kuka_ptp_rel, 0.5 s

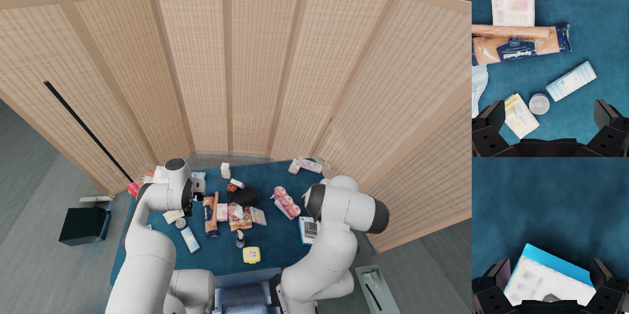R joints 2 16 -30 -155 34 166 -36, 319 -475 25, 0 1 -100, -94 -35 0, 77. L joints 0 -40 0 -153 0 112 45, 328 248 316, -3 0 -100, -100 0 3, 85. Camera -69 52 1166, 63 -3 -77, -4 -100 0

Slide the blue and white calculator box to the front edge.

R: PTP_REL {A1 4.88, A2 -5.57, A3 0.08, A4 -9.55, A5 1.57, A6 5.49, A7 5.86}
R: GRIP(76.9)
